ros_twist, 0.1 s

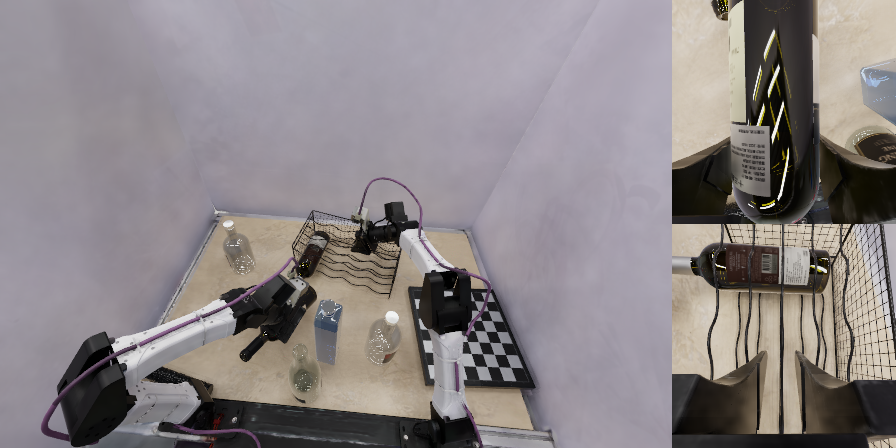R 517 -68 139, 22 82 -52, 97 -24 3, 31. L 225 144 106, 43 -15 -89, -47 -88 -8, 74. Camera -94 -27 873, 70 3 -72, 8 -100 3

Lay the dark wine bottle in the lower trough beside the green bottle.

right_twist: {linear: {x: 0.008, y: 0.030, z: -0.033}, angular: {x: 0.00, y: 0.00, z: 0.00}}
right_gripper: {position: 0.030}
left_twist: {linear: {x: 0.000, y: 0.000, z: 0.000}, angular: {x: 0.00, y: 0.00, z: 0.00}}
left_gripper: {position: 0.033}
